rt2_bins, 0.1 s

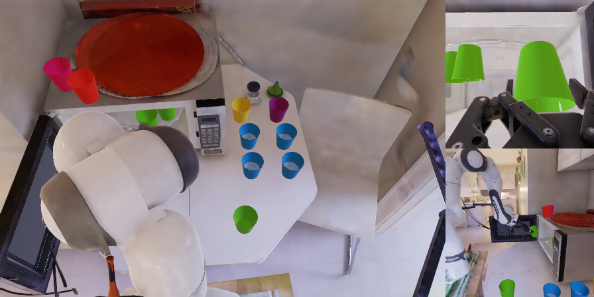R 535 251 186, 88 -3 -47, 3 100 -1, 73. Camera -96 -73 1093, 54 -7 -84, -13 -99 0

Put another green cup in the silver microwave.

0 140 128 126 128 129 128 158
